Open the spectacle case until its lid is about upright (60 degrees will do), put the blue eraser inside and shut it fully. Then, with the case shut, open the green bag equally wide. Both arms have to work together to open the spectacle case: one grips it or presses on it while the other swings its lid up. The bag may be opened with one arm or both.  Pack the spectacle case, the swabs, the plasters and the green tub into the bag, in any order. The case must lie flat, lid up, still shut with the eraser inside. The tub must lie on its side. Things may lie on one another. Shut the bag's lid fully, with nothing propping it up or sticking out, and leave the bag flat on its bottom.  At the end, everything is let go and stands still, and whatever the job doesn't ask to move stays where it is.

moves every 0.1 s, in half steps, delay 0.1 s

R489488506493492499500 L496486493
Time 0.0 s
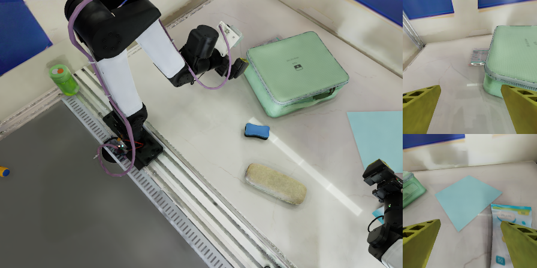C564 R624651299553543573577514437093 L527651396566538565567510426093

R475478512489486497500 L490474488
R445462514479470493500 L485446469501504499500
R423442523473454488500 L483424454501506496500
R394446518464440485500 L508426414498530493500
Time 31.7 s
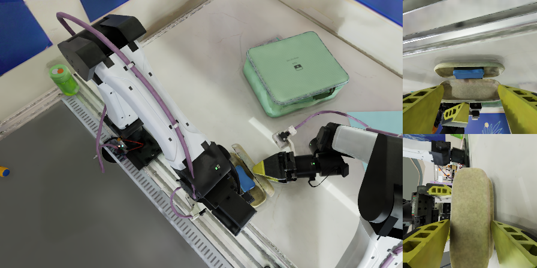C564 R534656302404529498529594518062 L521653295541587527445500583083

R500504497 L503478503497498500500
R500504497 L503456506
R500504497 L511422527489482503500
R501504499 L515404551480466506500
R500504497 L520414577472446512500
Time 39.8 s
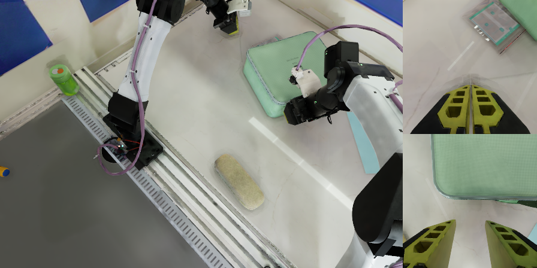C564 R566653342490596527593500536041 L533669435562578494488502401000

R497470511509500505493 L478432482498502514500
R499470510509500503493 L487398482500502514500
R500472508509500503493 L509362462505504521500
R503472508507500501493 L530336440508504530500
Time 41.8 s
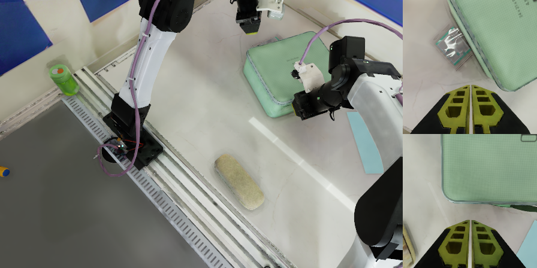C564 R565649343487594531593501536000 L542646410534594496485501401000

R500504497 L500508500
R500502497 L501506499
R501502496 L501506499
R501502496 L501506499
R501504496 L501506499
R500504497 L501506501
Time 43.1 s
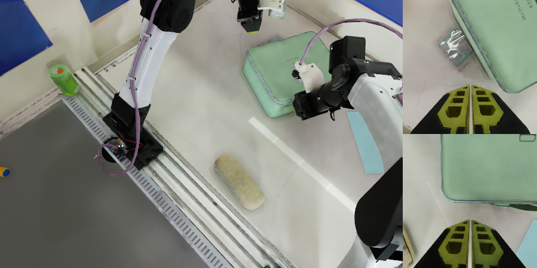C564 R565649343488594531593500536000 L545647412537593496485502401000

L602582555488498455500
L599588550488498455500
L569580532492498465500
L544570523495498473500
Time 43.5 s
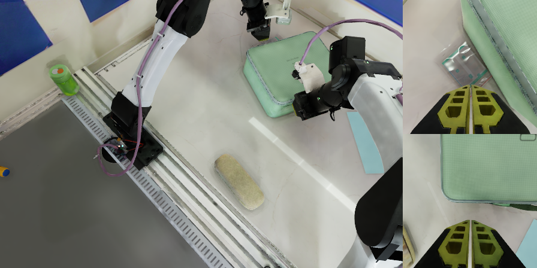C564 R565649343488594531593500536000 L558664418551586492486499401000

L526552513497498480500
L514554505495498487500
L507548501494498492500
L501542499491500495500
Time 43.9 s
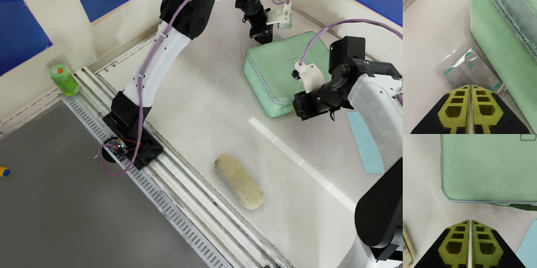C564 R565649343488594531593500536000 L561667420555583494486502401000

L500532497491500495500
L498528496491500495500
L484526502491500495500
L469526506491500497500
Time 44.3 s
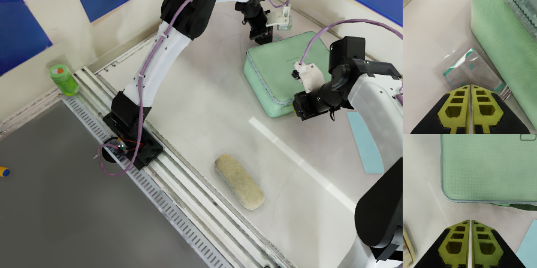C564 R565649343488594531593500536000 L561668420557582494486502401000

L454526511493498499500
L441526516494498503500
L444526513497498506500
L449524513499498510500
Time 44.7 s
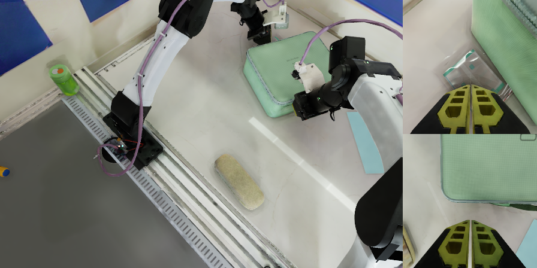C564 R565649343488594531593500536000 L560668421562578491486500401000

L455524507499498513500
L459526505499498513500
L462526502499498513500
L462524502498496514500
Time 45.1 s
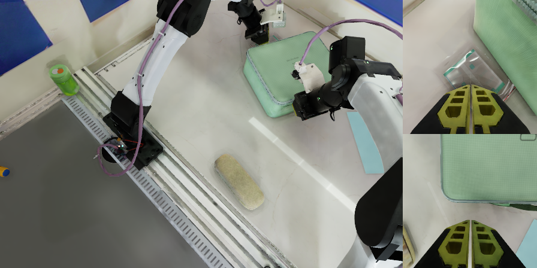C564 R565649343488594531593500536000 L559668422562578491485501401000

L463524501498496514500
L467524499496496513500
L472522498496496513500
L474524495496496513500
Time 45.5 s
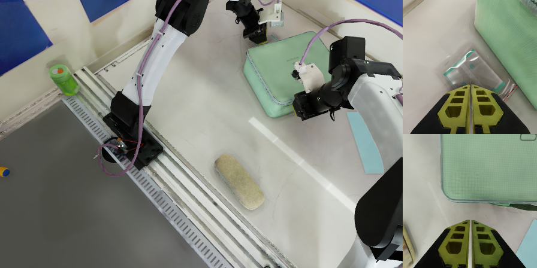C564 R565649343488594531593500536000 L557668423562578492485501401000

L477522495496496513500
L479522493496498510500
L481522493496498510500
L484522493496498510500
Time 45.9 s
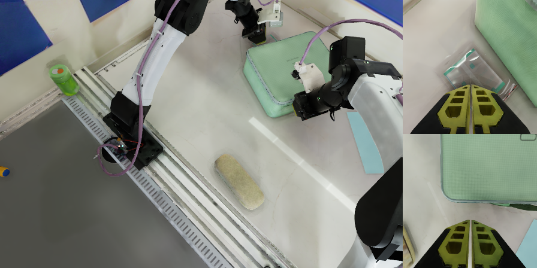C564 R565649343488594531593500536000 L556668423562578492486502401000

L487522493495498509500
L487522493495498509500
L487522493495498509500
L487522493495498509500
L487520493495498509500
L487522493495498509500
L487522493495498509500
L487520493495498509500
L487520493495498509500
L487520493495498509500
L466522501495498509500
L445522508495498509500
L418522516495498509500
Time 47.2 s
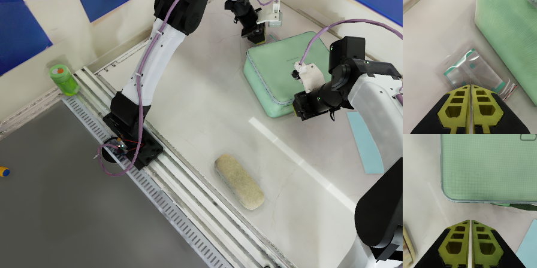C564 R565649343488594531593500536000 L554668423561579492486502401000

L403522524495498509500
L399522522496500507500
L403522521496502507500
L414522515496504504500
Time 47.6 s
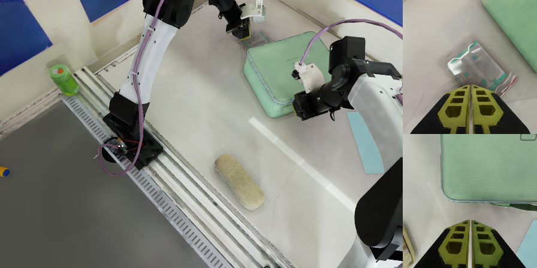C564 R565649343488594531593500536000 L539669429560580494489501401000

L428518512496504504500
L452516501496504504500
L470516497497504506500
L487496493497502506500
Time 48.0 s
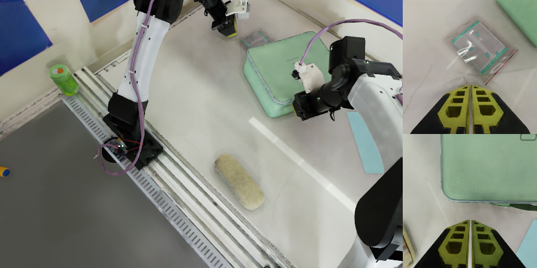C564 R565649343488594531593500536000 L530669432561579492487500401000

L494474492497502506500
L502434483497500511500
L518396478499502516500
L551360449505504527500
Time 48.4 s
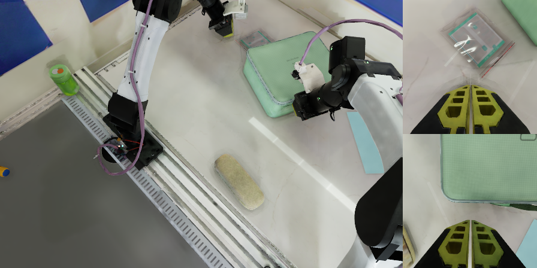C564 R565649343488594531593500536000 L525667430549587489489494401000

L589328427513506529500
L611344401516508521500
L605372387514506514500
L573416415510498501500
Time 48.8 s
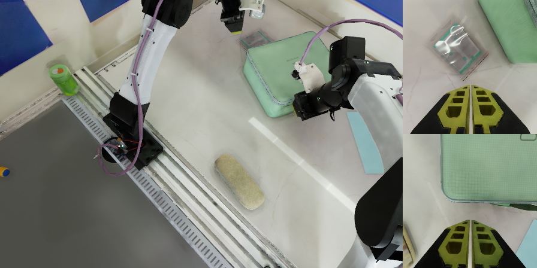C564 R565649343488594531593500536000 L536654416530595490481495402000

L554450446508492491500
L543462478507490484500
L552452497511494477500
L565436513515496470500
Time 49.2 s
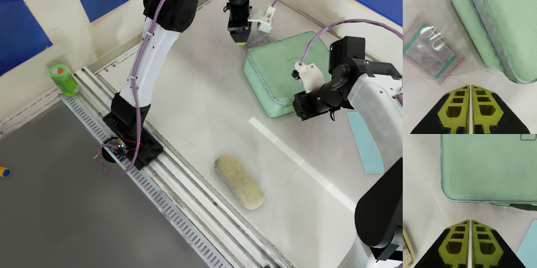C564 R565649343488594531593500536000 L533656408519597488485491402000

L571432512515498467500
L571432512516500466500
L572430511515500464500
L568436510513502466500
